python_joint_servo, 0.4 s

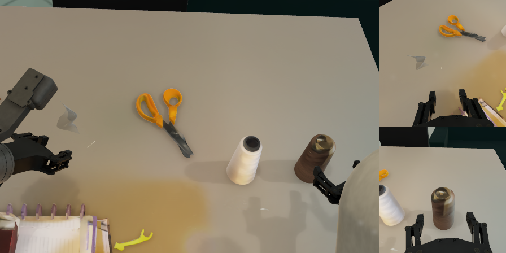R joints 7 59 -61 -116 49 -10 -47, 426 -191 109, 94 13 -31, 14 -99 0, 71. L joints -41 87 63 -110 -73 24 -12, 447 302 153, 59 -42 -69, -57 -82 0, 41. Camera -1 194 854, 57 -13 -81, -8 -99 11
right.servo_j([0.128, 1.021, -1.066, -2.031, 0.860, -0.172, -0.816])
right.gripper.move(0.071)
left.servo_j([-0.723, 1.524, 1.091, -1.919, -1.270, 0.427, -0.205])
left.gripper.move(0.041)

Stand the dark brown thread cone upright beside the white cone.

right.servo_j([0.104, 1.090, -1.058, -2.144, 0.867, -0.159, -0.861])
right.gripper.move(0.072)
left.gripper.move(0.042)
